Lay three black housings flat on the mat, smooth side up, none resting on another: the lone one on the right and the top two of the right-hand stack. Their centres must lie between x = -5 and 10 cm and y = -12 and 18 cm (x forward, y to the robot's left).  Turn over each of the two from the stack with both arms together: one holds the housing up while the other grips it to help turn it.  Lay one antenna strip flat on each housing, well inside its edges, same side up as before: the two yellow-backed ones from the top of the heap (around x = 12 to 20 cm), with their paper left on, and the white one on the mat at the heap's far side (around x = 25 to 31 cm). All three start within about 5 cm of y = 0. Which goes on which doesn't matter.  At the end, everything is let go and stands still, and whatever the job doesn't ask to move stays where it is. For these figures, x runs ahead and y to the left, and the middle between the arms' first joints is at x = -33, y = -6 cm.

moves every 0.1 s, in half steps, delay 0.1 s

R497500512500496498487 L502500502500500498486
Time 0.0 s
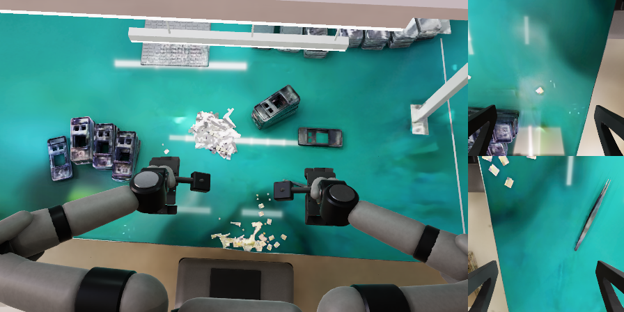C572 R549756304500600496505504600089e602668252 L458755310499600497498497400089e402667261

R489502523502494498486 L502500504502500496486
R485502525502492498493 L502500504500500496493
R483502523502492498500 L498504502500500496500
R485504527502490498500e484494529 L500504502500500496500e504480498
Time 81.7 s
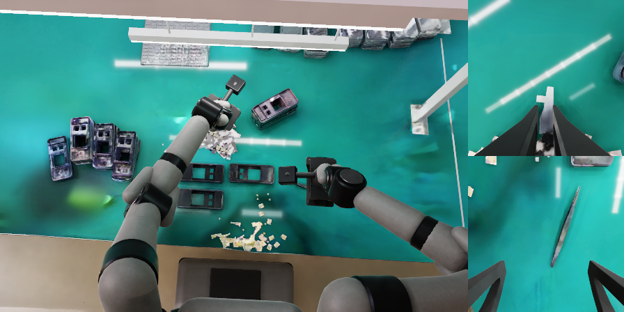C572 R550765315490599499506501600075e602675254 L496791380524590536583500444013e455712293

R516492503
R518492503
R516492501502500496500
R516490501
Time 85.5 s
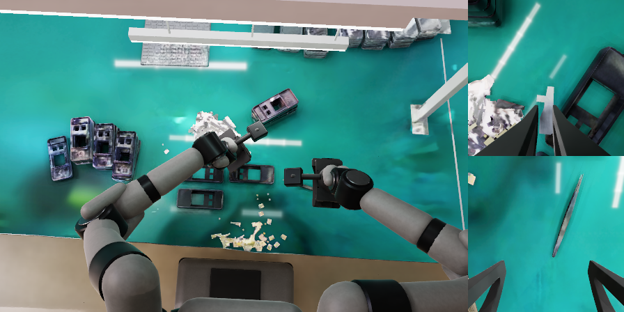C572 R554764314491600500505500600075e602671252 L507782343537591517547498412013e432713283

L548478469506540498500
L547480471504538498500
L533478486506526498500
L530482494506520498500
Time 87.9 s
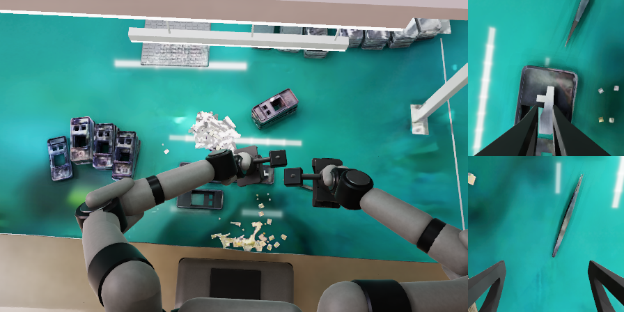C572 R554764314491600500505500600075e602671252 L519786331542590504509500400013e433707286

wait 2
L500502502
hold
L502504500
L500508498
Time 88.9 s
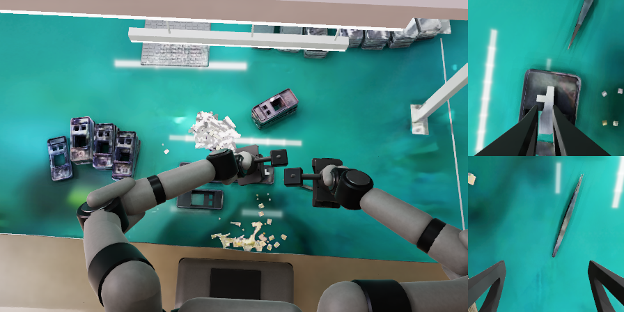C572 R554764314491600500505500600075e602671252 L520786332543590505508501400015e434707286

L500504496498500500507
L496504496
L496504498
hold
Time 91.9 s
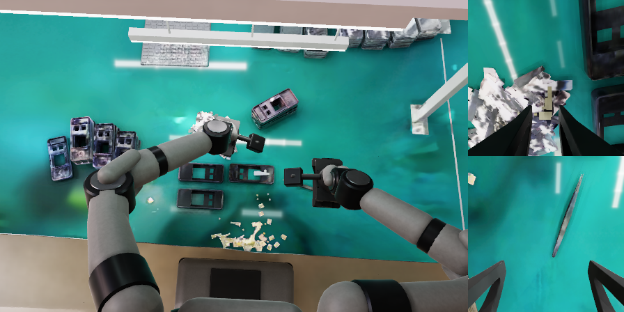C572 R554764314491600500505500600075e602671252 L494786350501600500474501403024e442689295

L504502500
hold
hold
L500504500502502502500
L500508498
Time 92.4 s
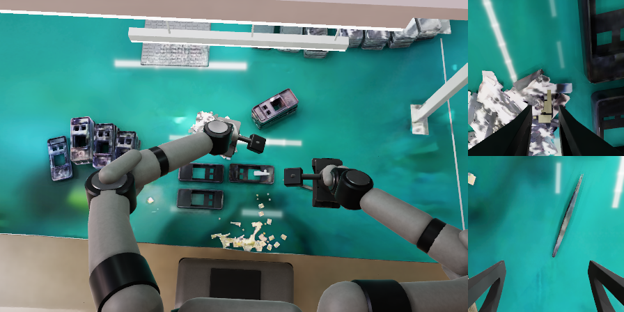C572 R554764314491600500505500600075e602671252 L494786350501600501474501403024e442689295

L500514496
L500514496500502500500
L498514498
L502510500
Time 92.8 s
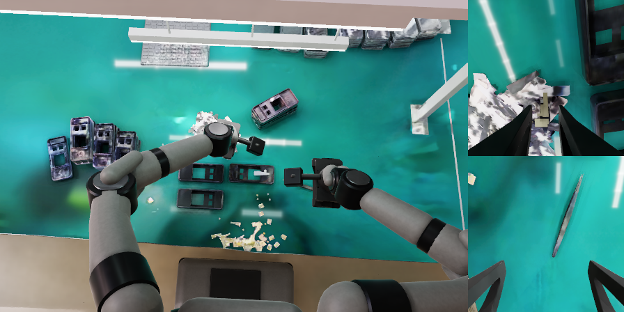C572 R554764314491600500505500600075e602671252 L493788349500600500473500404024e442690295

L502508500500502498500
L504508500
L502510502
L502508502
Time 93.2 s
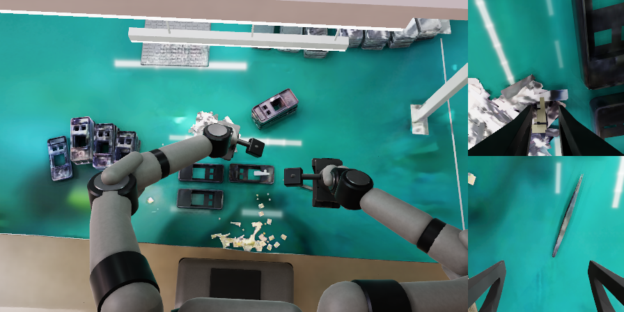C572 R554764314491600500505500600075e602671252 L493790349500600499472499404024e443691294

L504506502
L504506502
L504506502
L504504502502502500495
L504504502502502500495
L504504502502502498492
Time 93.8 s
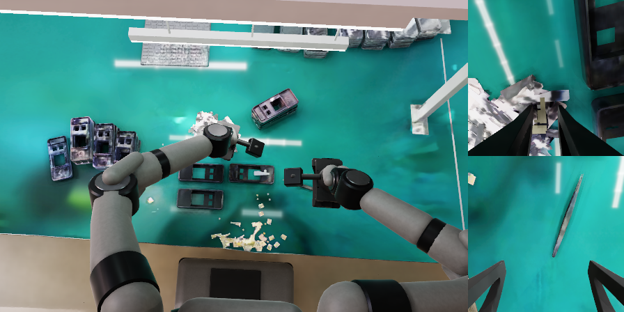C572 R554764314491600500505500600075e602671252 L493791349500600500472500404020e443691294

L504504500502500498492
L502506498500500500492
L500504496500500500494
L500504496500500500495
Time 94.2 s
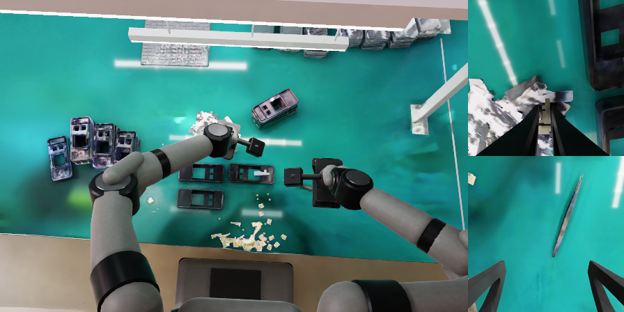C572 R554764314491600500505500600075e602671252 L493790350500600500472500404011e443692294

L500504496
L498504496
L498504496
L498504498
L498504498
L498504496
L500504496
L498504498
L498504496
L500504496
L500504496
L498504498
L500504496
L500504496
L500504496
L500504496
L500502496
L500500498
L498492498
L498486500
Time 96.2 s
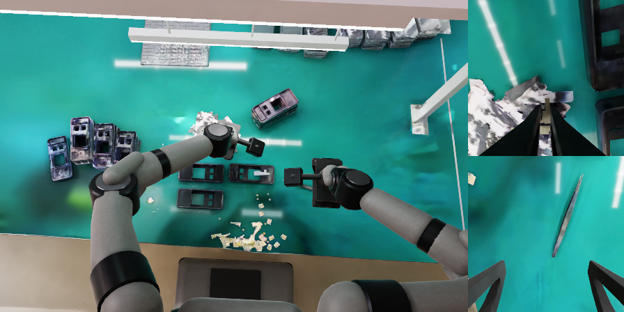C572 R554764314491600500505500600075e602671252 L494791350500600500472501404009e443691294

L498474502
L492466504
L484456499
L479454487
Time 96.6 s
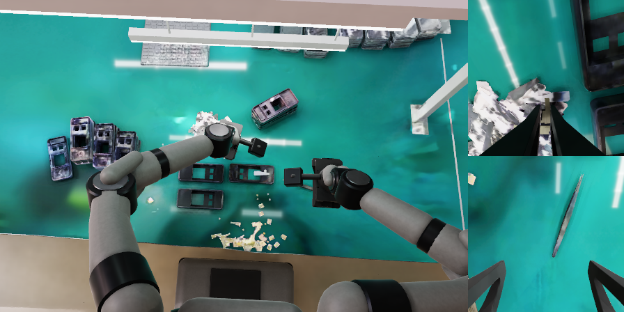C572 R554764314491600500505500600075e602671252 L495787349502600501471502404009e441690294

L466464464498490502500
L455474448500484502500
L460484464500488502500
L460490464500486502500
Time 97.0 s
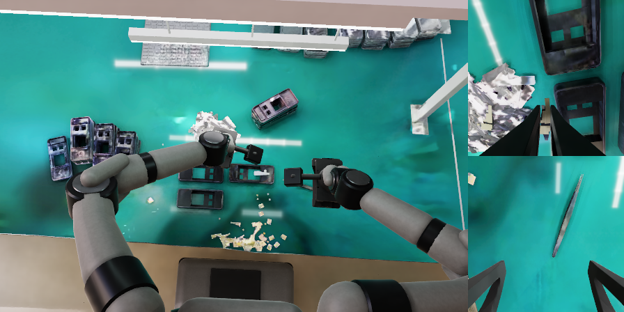C572 R554764314491600500505500600075e602671252 L490782338501600499476499403009e433685291

L460488456502480502500
L455492442500476502500
L451496443500476502500
L451500439500476502500
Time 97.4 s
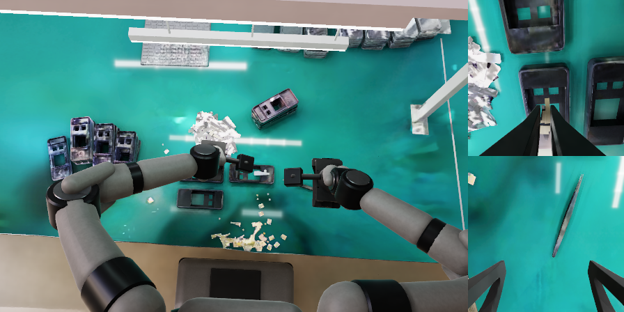C572 R554764314491600500505500600075e602671252 L483780329501600501490501400009e426683287

L453502440500478502500
L466502462498484500500
L472504469498486500500
L477502475502486502500
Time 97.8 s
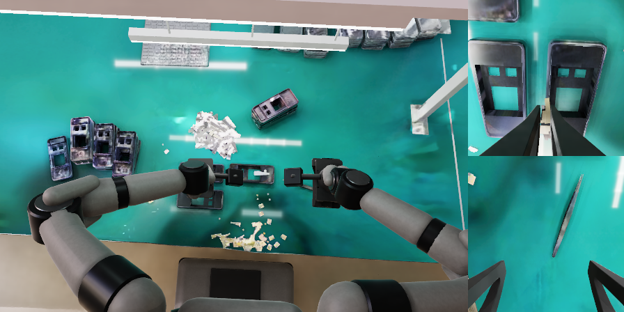C572 R554764314491600500505500600075e602671252 L478781320501600500501500400009e420685283

L476504469500488502500
L479504475498490500500
L483500489500494500500
L488504495
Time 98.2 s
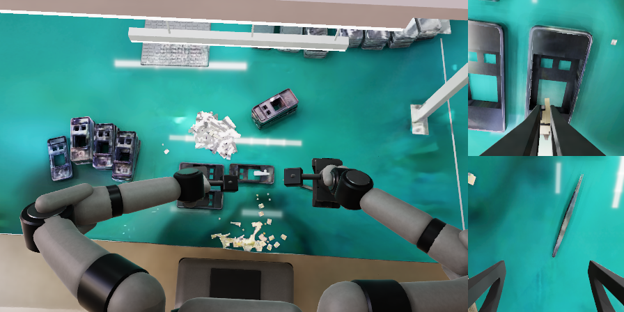C572 R554764314491600500505500600075e602671252 L475783315501600501507501400009e416687280

L492508496500496502500
L492510496
L494508498
L494506502
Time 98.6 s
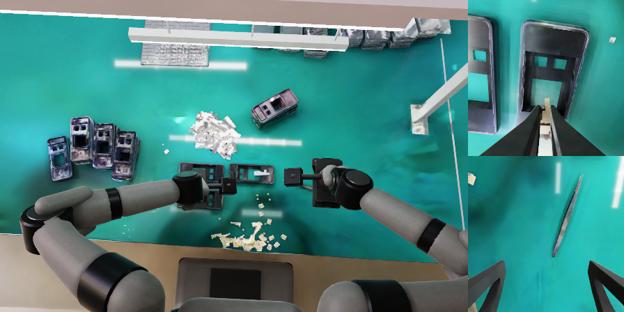C572 R554764314491600500505500600075e602671252 L474785313500600500508500400009e416688279

L494506504
L496506504
L500504504
L502500504
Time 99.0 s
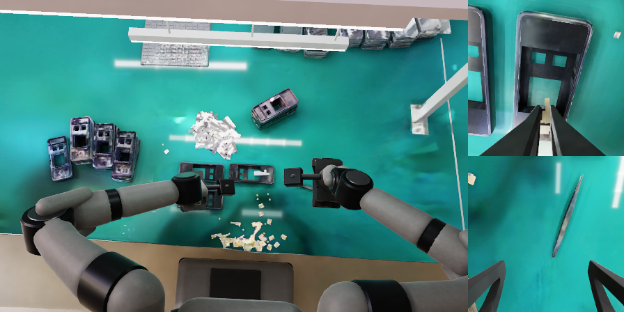C572 R554764314491600500505500600075e602671252 L473786313500600500510500400009e416689279

L502496504
L500496506
L500496504
L500496504
L500496504
L500498504
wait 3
L502502502
L502506504
L502508504
L500506502
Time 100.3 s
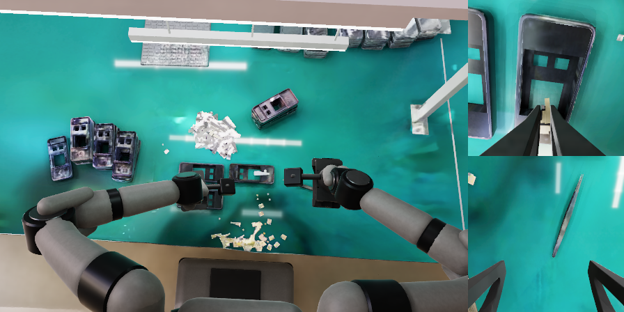C572 R554764314491600500505500600075e602671252 L473787313500600500510500400009e416689279

L500506500
L500504500500502500516
L500502500500502500516
L500502498500502500510
